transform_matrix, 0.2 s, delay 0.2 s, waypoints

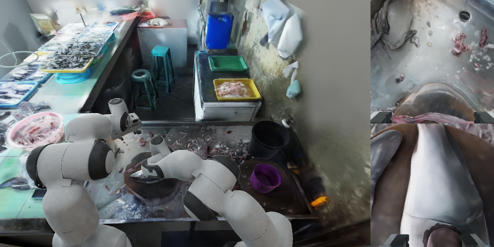R 441 154 141, 0 1 -100, -91 -41 0, 44. L 571 370 287, -1 0 -100, 63 -78 -1, 75. Camera -86 -12 1129, 68 2 -73, 4 -100 1
right matrix: 0.411 -0.911 -0.004 0.441 -0.911 -0.411 0.005 0.154 -0.006 0.001 -1.000 0.141; gripper: 0.044
left matrix: 0.776 0.630 -0.005 0.571 0.630 -0.776 0.005 0.370 -0.001 -0.007 -1.000 0.287; gripper: 0.075

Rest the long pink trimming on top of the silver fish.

right matrix: 0.406 -0.914 -0.008 0.430 -0.914 -0.406 -0.001 0.160 -0.003 0.008 -1.000 0.238; gripper: 0.076
left matrix: 0.771 0.637 0.000 0.571 0.637 -0.771 0.007 0.370 0.005 -0.006 -1.000 0.287; gripper: 0.076
